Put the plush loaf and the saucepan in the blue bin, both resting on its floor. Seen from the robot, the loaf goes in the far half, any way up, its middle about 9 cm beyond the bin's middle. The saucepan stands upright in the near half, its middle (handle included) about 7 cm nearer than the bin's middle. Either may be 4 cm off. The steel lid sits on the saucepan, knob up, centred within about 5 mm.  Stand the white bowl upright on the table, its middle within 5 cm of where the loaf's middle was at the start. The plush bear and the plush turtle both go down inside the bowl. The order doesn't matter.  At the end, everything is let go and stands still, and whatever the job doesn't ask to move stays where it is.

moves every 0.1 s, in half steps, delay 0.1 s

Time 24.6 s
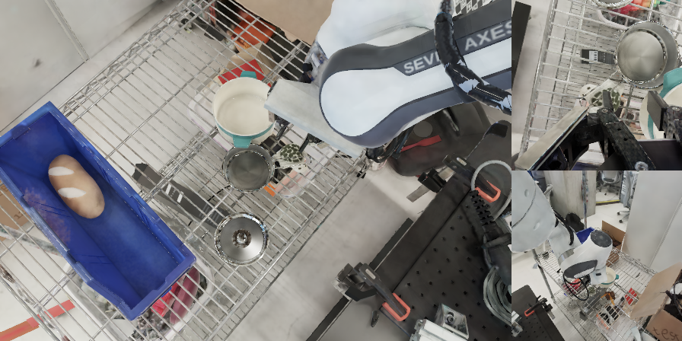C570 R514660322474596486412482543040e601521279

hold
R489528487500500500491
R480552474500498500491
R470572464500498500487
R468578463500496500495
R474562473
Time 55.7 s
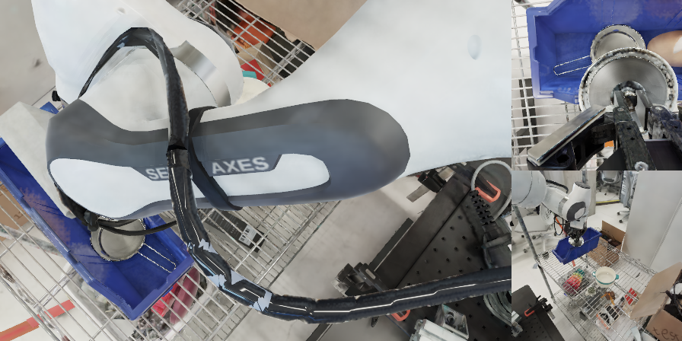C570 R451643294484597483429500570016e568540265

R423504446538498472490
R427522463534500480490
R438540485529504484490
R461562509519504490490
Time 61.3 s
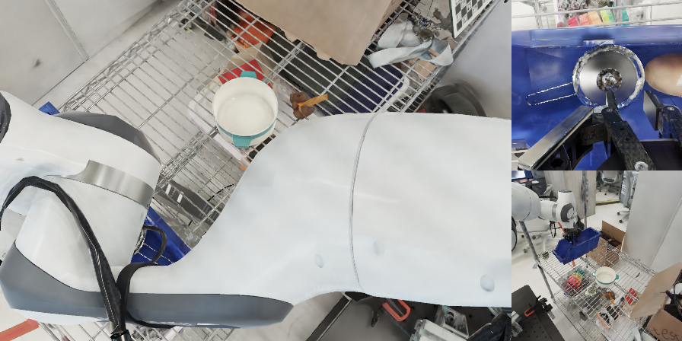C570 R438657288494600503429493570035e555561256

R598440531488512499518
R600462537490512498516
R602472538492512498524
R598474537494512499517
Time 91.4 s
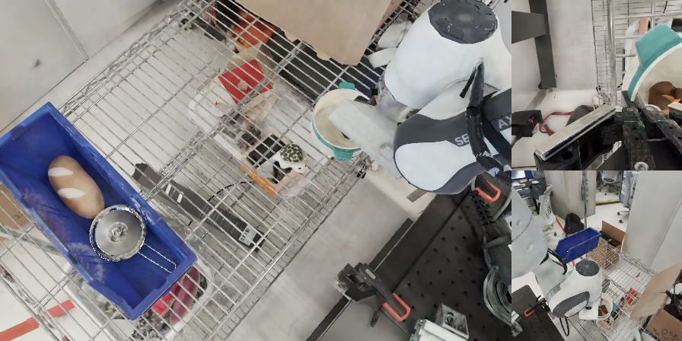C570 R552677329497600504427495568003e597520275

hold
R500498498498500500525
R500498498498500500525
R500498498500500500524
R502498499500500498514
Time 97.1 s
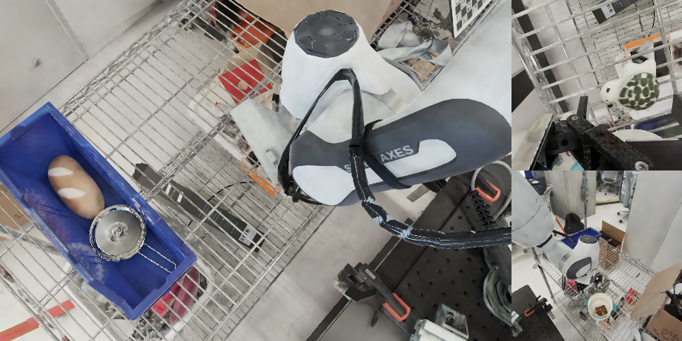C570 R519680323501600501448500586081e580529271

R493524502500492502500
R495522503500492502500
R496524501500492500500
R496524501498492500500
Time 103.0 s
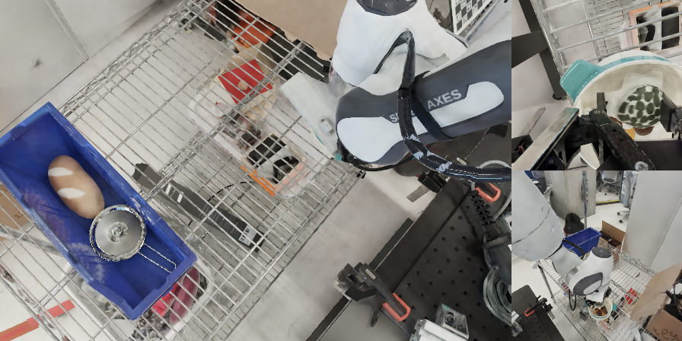C570 R539679335504600500444502583051e588527276

R487510503502498509490
R489504503500498508490
R489502501500498508490
R489500501500498508490
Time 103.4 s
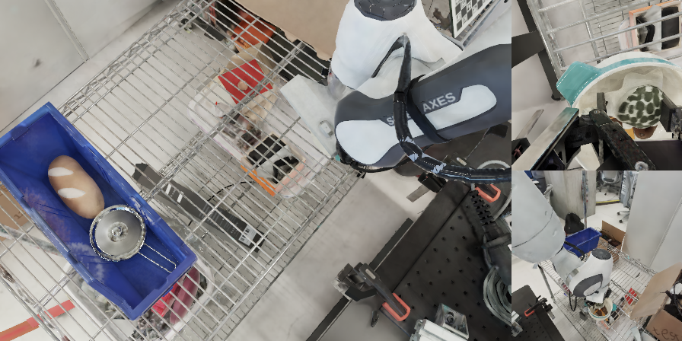C570 R539680335504600500444502583051e587528277

R489500501500498508490
R492502500500498506490
R496502499
hold
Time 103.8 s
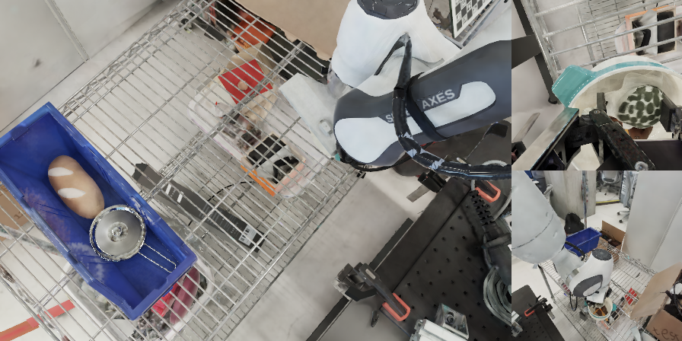C570 R538680336501600501443500582051e588528278

hold
hold
R503498497
R503498497
R502498499
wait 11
R502498499500500500514
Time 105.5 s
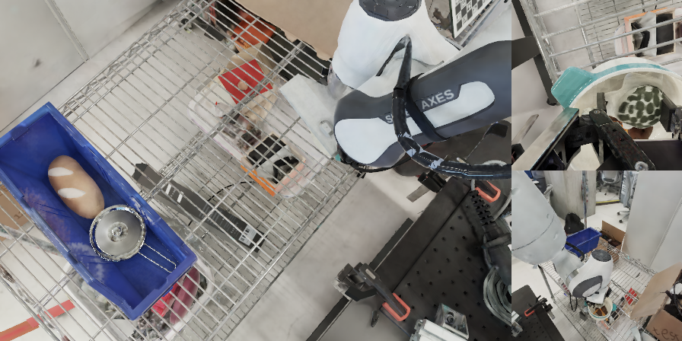C570 R538681336501600501443500582051e588528278

R502498499500500500512
R502498499500500500512
R500500500500500500507
hold
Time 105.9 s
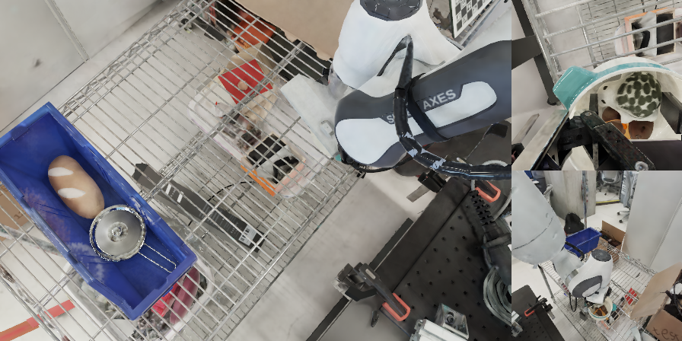C570 R538680336500600501443500582063e588528278

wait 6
R500470500
R500440500
R502412500
R505392495
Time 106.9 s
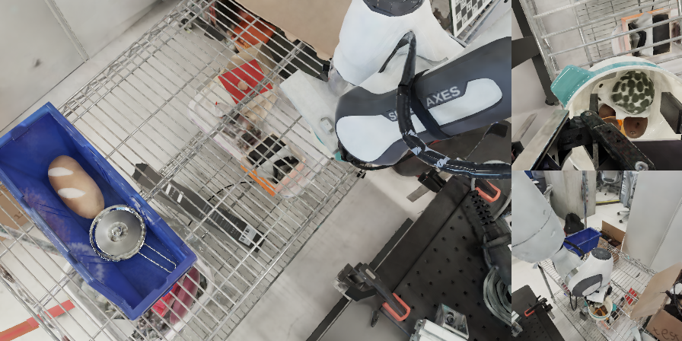C570 R537677336499600502443498582063e589526276

R511380490
R511376488
R514374487
R514374487
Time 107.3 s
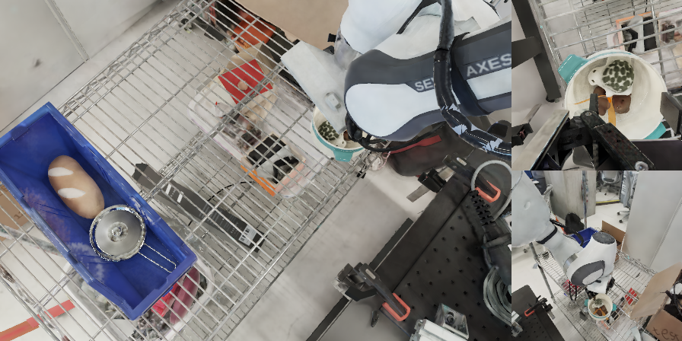C570 R536661337498600502443498582063e595517270

R514410487
R514448487
R513482489500500494500
R513500491498500493500
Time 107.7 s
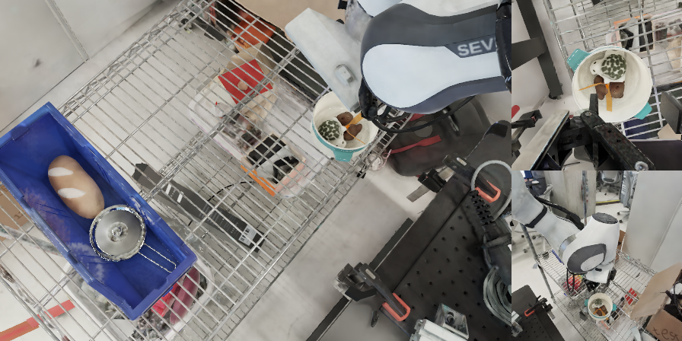C570 R536647337498600501443498582063e601511264

R510504494498500493500
R509502496500500494500
R504500499
hold
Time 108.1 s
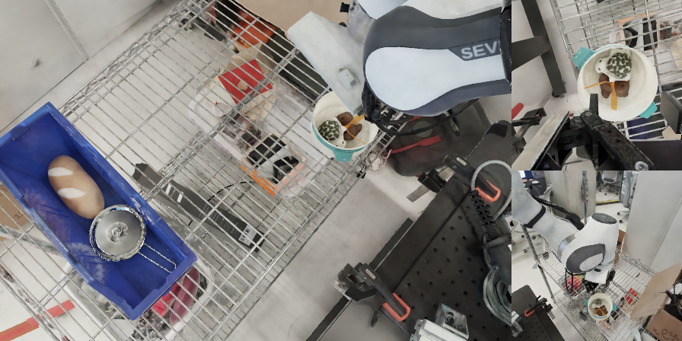C570 R538647336499600501442499582063e601511264

hold
hold
R499498504
R499498504
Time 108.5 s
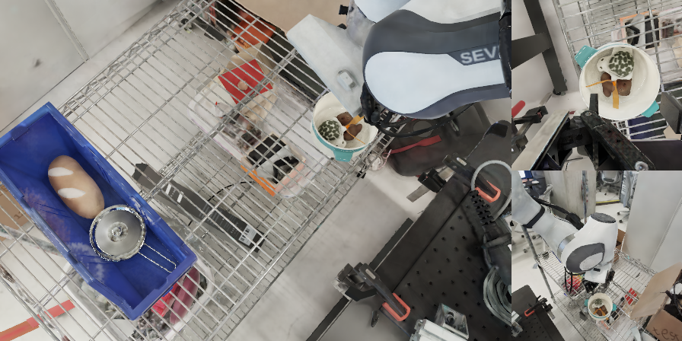C570 R538647335501600501443500582063e601511264

R497498503
R497498503
hold
hold
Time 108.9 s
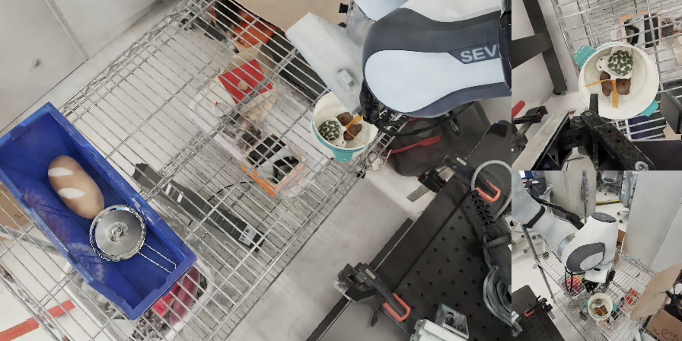C570 R538647336501600501443500582063e601511264

hold
hold
hold
hold
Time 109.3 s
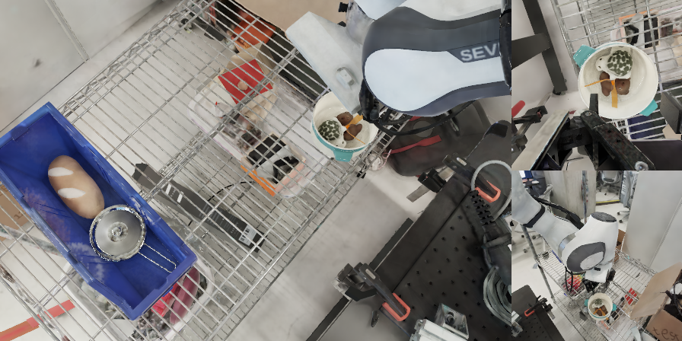C570 R538647336501600501443500582063e601511264

hold
hold
hold
hold
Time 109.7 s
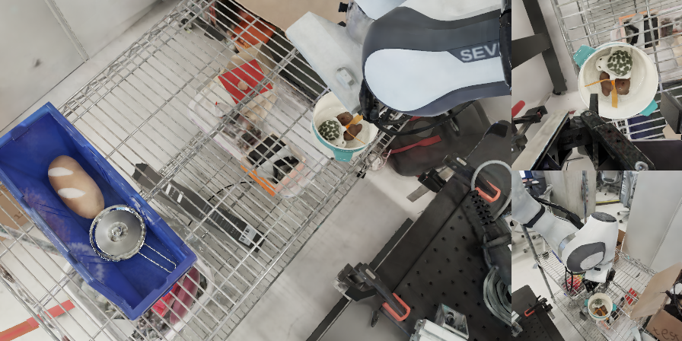C570 R538647336501600501443500582063e601511264

hold
hold
hold
hold
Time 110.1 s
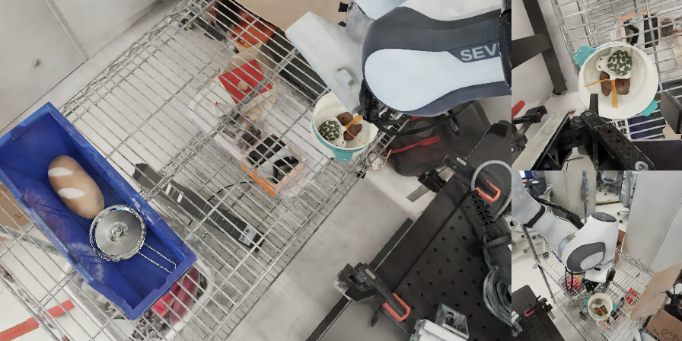C570 R538647336501600501443500582063e601511264

done
